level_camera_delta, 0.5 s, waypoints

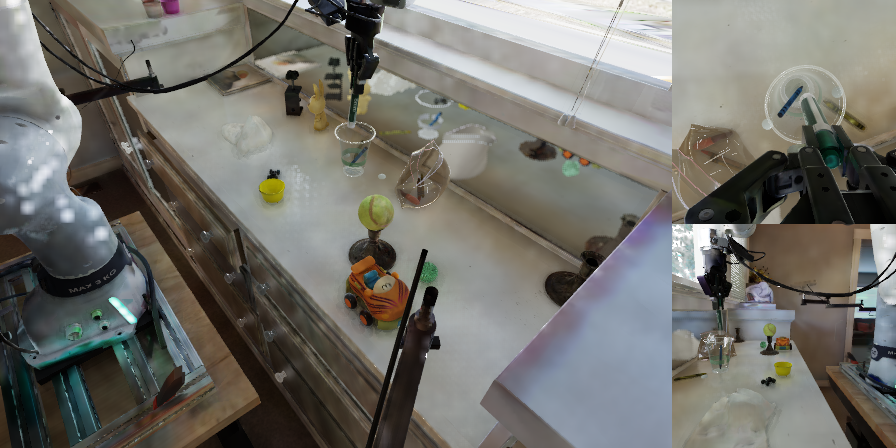R 45 365 816, -8 100 0, -30 -3 95, 18. Camera 587, 0 69 73, 100 0 0

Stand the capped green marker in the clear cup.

R497529510502499484482
